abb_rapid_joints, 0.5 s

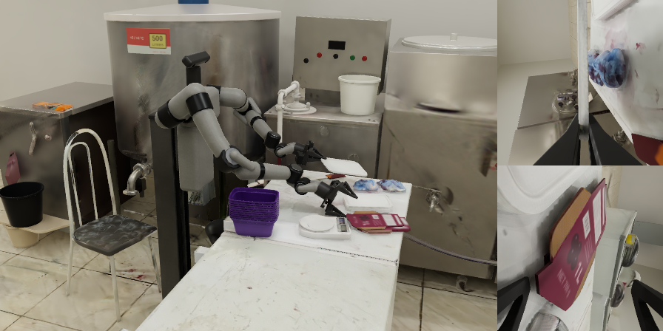R joints -33 9 -56 -72 -38 51 -2, 677 -48 50, 91 -9 -40, 40 -2 91, 89. L joints 5 74 -26 -142 -35 45 5, 517 241 123, 97 1 -25, -25 0 -97, 6. Torso joints 706. Base. Camera 899 -1769 830, -32 88 -34, 94 34 0
T_ROB_R: MoveAbsJ [-32.7,8.7,-56.0,-71.9,-38.2,51.4,-2.0], vmax, fine, tool0;
T_ROB_R: g_MoveTo 89.2;
T_ROB_L: MoveAbsJ [5.4,74.4,-26.4,-141.7,-35.4,44.6,5.0], vmax, fine, tool0;
T_ROB_L: g_MoveTo 6.1;
Set_torso [706.4];
Set_base [0.0,0.0,0.0];

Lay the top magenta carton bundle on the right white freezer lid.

T_ROB_R: MoveAbsJ [-33.0,6.1,-53.8,-67.0,-39.4,48.4,-1.7], vmax, fine, tool0;
T_ROB_R: g_MoveTo 90.0;
T_ROB_L: g_MoveTo 0.0;
Set_base [-0.1,-0.1,0.0];
